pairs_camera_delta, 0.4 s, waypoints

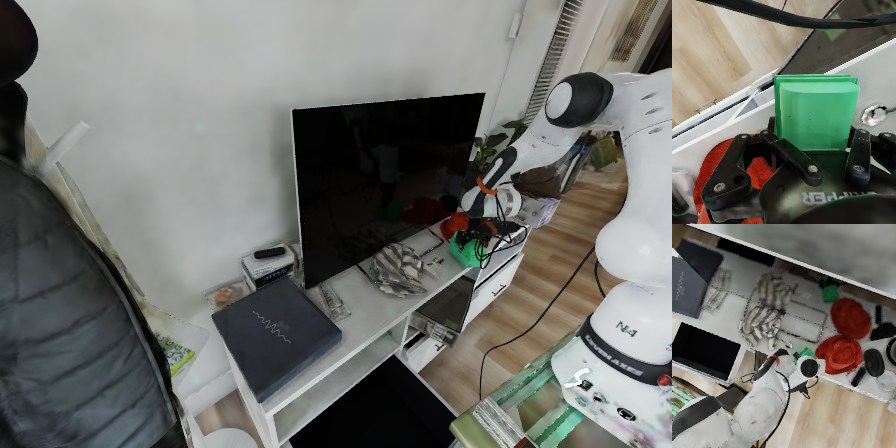R 552 109 1125, -2 84 54, -98 8 -16, 77. Camera 1222, 2 -85 -52

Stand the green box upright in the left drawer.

position x=-27 y=-39 z=-74 rotation rx=-0.8 ry=-2.5 rz=-1.3 grip=-39
